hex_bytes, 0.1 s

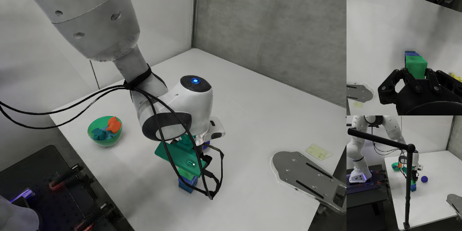R 53 571 359, 1 100 2, -85 0 53, 48. Camera 705, 0 68 73, 100 0 0

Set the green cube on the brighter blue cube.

805803801800800800E8C
